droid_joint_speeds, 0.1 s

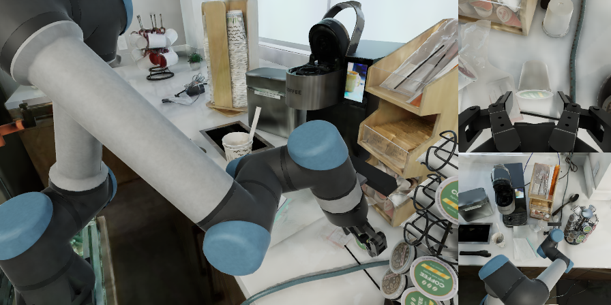R joints -223 -68 113 -156 -72 -38, 593 -264 34, 46 -1 -89, -2 -100 0, 57. Camera 208 -551 488, 34 81 -48, 90 -42 -8

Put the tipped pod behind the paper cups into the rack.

[0.00, 0.00, 0.01, -0.03, -0.01, 0.04, 0.80]
